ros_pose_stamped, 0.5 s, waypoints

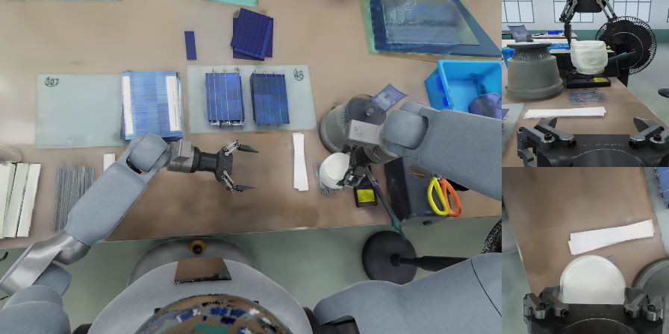R 328 -380 145, -1 0 -100, 97 -24 -1, 86. L 342 -168 73, -10 -97 -23, -99 10 -1, 103. Camera 137 11 934, 24 -18 -96, -4 -98 17
right_pose: {position: {x: 0.3279, y: -0.3799, z: 0.1452}, orientation: {x: -0.789, y: -0.614, z: 0.003, w: 0.005}}
right_gripper: {position: 0.0865}
left_pose: {position: {x: 0.3420, y: -0.1683, z: 0.0727}, orientation: {x: 0.524, y: -0.583, z: 0.418, w: 0.459}}
left_gripper: {position: 0.1026}

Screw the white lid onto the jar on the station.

right_pose: {position: {x: 0.3660, y: -0.5595, z: 0.1934}, orientation: {x: -0.793, y: -0.609, z: 0.001, w: -0.002}}
right_gripper: {position: 0.0757}
left_pose: {position: {x: 0.3410, y: -0.1686, z: 0.0729}, orientation: {x: 0.524, y: -0.583, z: 0.418, w: 0.460}}
left_gripper: {position: 0.1032}
